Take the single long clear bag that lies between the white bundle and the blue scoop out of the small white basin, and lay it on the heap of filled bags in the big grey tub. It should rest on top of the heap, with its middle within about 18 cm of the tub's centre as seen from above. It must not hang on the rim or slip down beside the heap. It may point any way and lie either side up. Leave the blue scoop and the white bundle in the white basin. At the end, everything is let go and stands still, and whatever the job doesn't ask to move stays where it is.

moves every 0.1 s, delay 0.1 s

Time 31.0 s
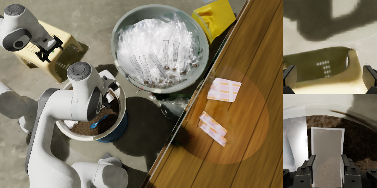C571 R458696308500600500567500425031e449626188 L382711380499600500440500420085e313625284

R501449503
R506439511
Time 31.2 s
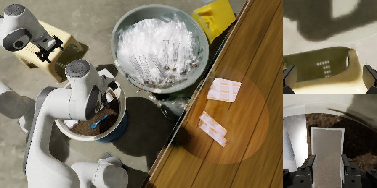C571 R458692307501600499567499426031e449626188 L382711380499600500440500420085e313625284

R511435517
R524445533
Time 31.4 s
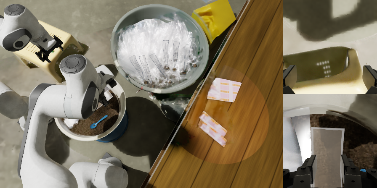C571 R458683307501600500567499426031e449626188 L382711380499600500440500420085e313625284

R534457549500499501490
R543480565499497501490
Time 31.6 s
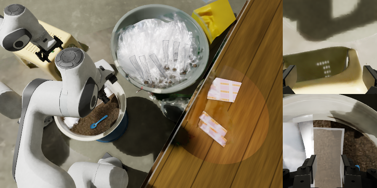C571 R461674309502600503567501425031e449625190 L382711380499600500440500420085e313625284

R548497574498496501490
R550508580499495500490
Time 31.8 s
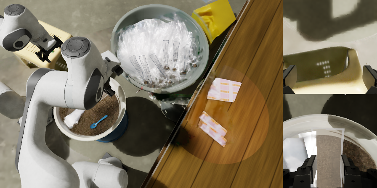C571 R468671316502600504568502426031e450623196 L382711380499600500440500420085e313625284

R550512582500494499490
R550512580502493499490
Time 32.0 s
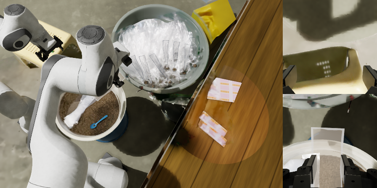C571 R475672326502600504570501428031e452619206 L382711380499600500440500420085e313625284

R549509578502493499490
R550507577503494498490
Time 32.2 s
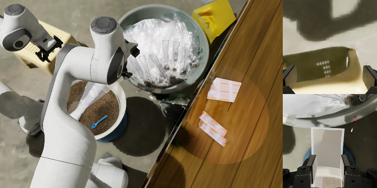C571 R482675336503600505572502431031e455617216 L382711380499600500440500420085e313625284

R551507577503494498490
R551507578504494498490
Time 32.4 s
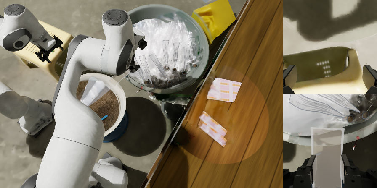C571 R490677345503600507575502433031e457617225 L382711380499600500440500420085e313625284

R552509578504494498490
R551512579504494498490
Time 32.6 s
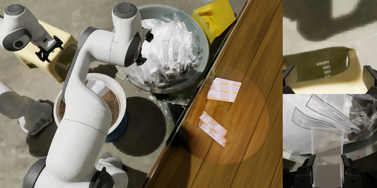C571 R497678354505600509577502436031e459617234 L382711380499600500440500420085e313625284

R550515579504494499490
R548522578504494499490
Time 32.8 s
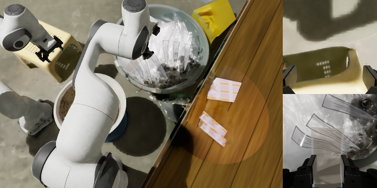C571 R505680363507599510579501439031e462619243 L382711380499600500440500420085e313625284

R546529578505494500490
R542537573504495501490
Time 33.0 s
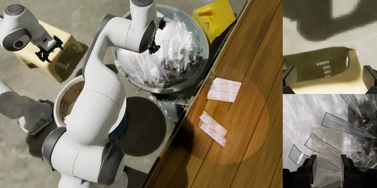C571 R512683372508599512581500441031e465622252 L382711380499600500440500420085e313625284

R538542569504496502490
R532544561504497502490
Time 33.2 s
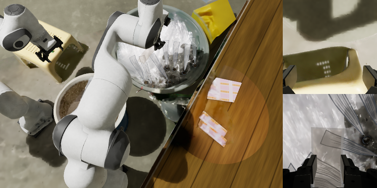C571 R519689380509599513583500444031e468626260 L382711380499600500440500420085e313625284

R528545555503499502490
R521543546503499503490
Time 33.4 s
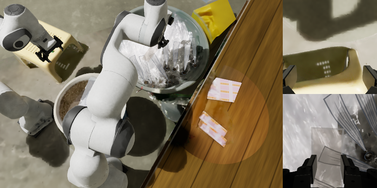C571 R524696387509599513583500445031e471631268 L382711380499600500440500420085e313625284

R517540541503500503490
R513536535504500503490
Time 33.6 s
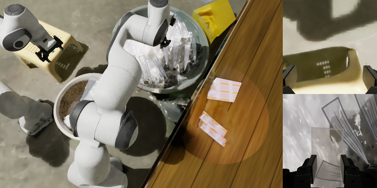C571 R527703391509599512584499445031e473635273 L382711380499600500440500420085e313625284

R510532531504500503490
R507527527504500503490
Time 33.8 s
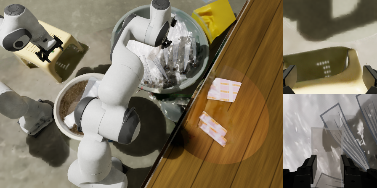C571 R529709394509599512584499445031e475638277 L382711380499600500440500420085e313625284

R505523524504500503490
R502517521504500503490
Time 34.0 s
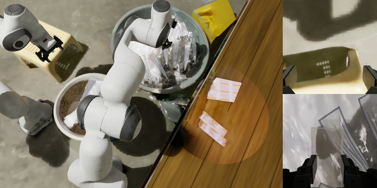C571 R531713396509599512584499445031e476640279 L382711380499600500440500420085e313625284

R501512520504500503490
R500507518504500503490
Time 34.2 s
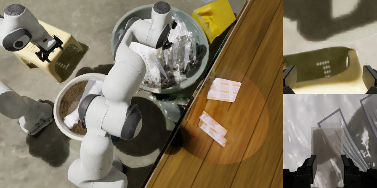C571 R531716397509599512584499445031e476641280 L382711380499600500440500420085e313625284

R499504517504500503490
R499503516504500503490
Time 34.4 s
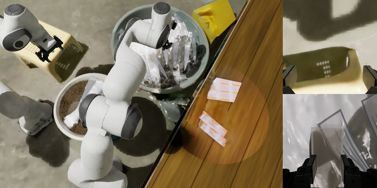C571 R531716397510599512584499445031e476642280 L382711380499600500440500420085e313625284

R499503516504501503490
R499503515504501503490
R499503515504501503490
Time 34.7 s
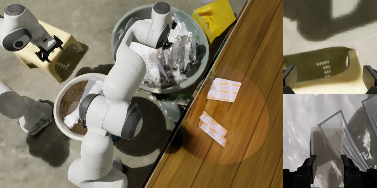C571 R531716397509599513584499445031e476642280 L382711380499600500440500420085e313625284

R500504513503500503490
R501503510
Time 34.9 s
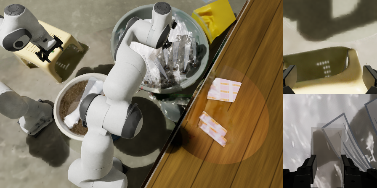C571 R531716399508599515584501445031e477643281 L382711380499600500440500420085e313625284

R501502506
R501500502
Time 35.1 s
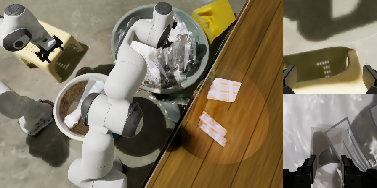C571 R531717401507599516584503445031e477644282 L382711380499600500440500420085e313625284

hold
R498498498
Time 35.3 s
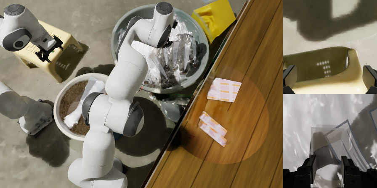C571 R532717402507598516584503445031e478645282 L382711380499600500440500420085e313625284

R498499498
R498499497
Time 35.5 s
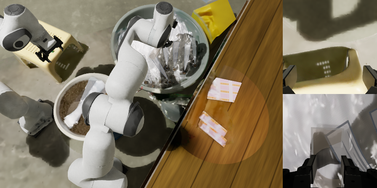C571 R531717402507598516584503445031e478645282 L382711380499600500440500420085e313625284

R499499497
R499499497
R499499497
R499499497
R499499497
R499499497499500500529
R499499497499500500529
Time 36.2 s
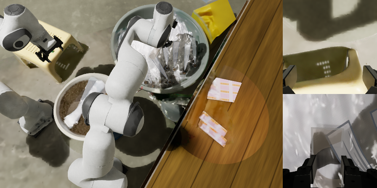C571 R531717402507598516584503445031e478645282 L382711380499600500440500420085e313625284

R499499498499500500529
R500499498500500500520
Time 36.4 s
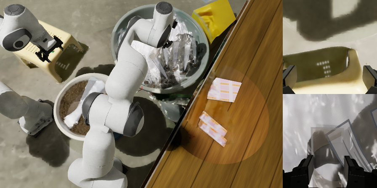C571 R531717401506599516584503445046e478645282 L382711380499600500440500420085e313625284

R500498499500500500508
hold
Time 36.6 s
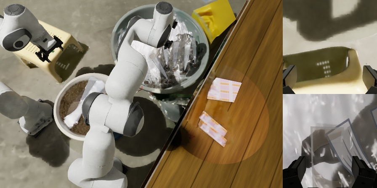C571 R531717401506599516584503445060e478645282 L382711380499600500440500420085e313625284

hold
hold
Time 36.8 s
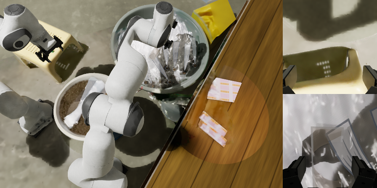C571 R531717401506599516584503445060e478644282 L382711380499600500440500420085e313625284

hold
hold
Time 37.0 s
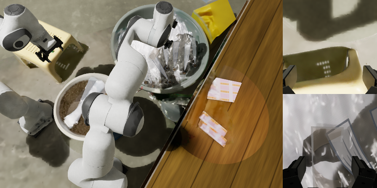C571 R531717401506599516584503445060e478644282 L382711380499600500440500420085e313625284

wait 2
R500485499
R500469499
R498450495
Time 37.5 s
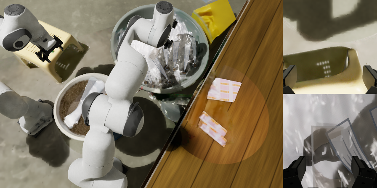C571 R531716401506599515584503445060e478644282 L382711380499600500440500420085e313625284

R497437491
R494433484
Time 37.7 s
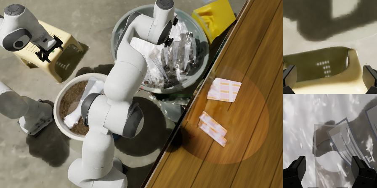C571 R530709400506599515584504445060e477643281 L382711380499600500440500420085e313625284

R492434478
R494456483
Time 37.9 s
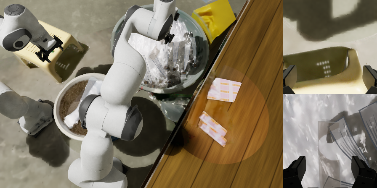C571 R529698398505599516584504446060e476640278 L382711380499600500440500420085e313625284

R497478490
R501497497
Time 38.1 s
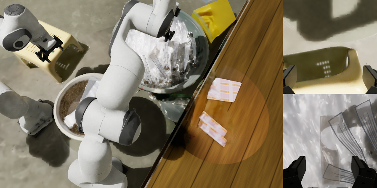C571 R528689395505598517584505446060e475637275 L382711380499600500440500420085e313625284

R502508500
R503510501
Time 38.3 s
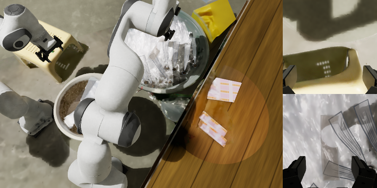C571 R527688394505599517584505446060e475636274 L382711380499600500440500420085e313625284

R503505503
R504501504
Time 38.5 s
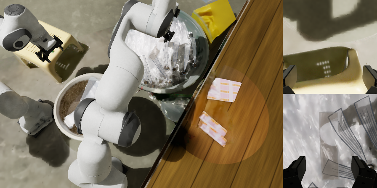C571 R527690393505599515584504446060e475636274 L382711380499600500440500420085e313625284

R504498505
R503497504
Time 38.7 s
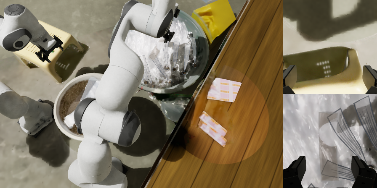C571 R528690393505599515584504446060e475636275 L382711380499600500440500420085e313625284

R502497502
R501498502
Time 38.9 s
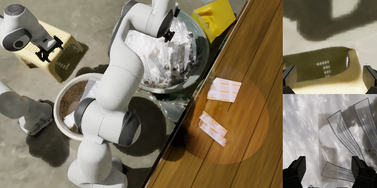C571 R528690394506599516584503446060e475636275 L382711380499600500440500420085e313625284

R501498501
R500498501
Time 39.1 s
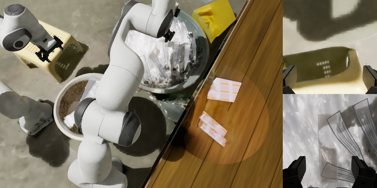C571 R528690394506599516584503446060e475636275 L382711380499600500440500420085e313625284

hold
hold
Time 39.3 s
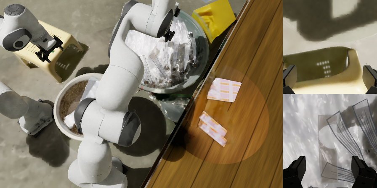C571 R528690394506599516584503445060e475636275 L382711380499600500440500420085e313625284

hold
hold
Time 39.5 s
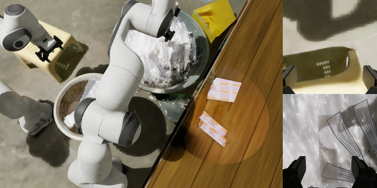C571 R528689394506598516584504445060e475636275 L382711380499600500440500420085e313625284

hold
hold
